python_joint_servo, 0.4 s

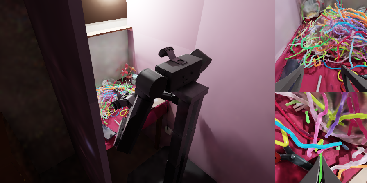R joints -19 5 27 -71 -11 28 54, 446 -3 9, 32 42 -85, 80 -60 0, 3. L joints 3 -25 -44 118 -3 60 -59, 369 204 171, 82 20 -54, 22 -97 -2, 69. Camera -491 696 944, 63 -53 -56, -64 -77 0
right.servo_j([-0.339, 0.081, 0.477, -1.245, -0.196, 0.494, 0.945])
right.gripper.move(0.003)
left.servo_j([0.056, -0.444, -0.766, 2.067, -0.049, 1.056, -1.024])
left.gripper.move(0.069)

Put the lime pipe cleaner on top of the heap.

right.servo_j([-0.360, 0.070, 0.463, -1.260, -0.256, 0.501, 1.114])
right.gripper.move(0.000)
left.gripper.move(0.070)
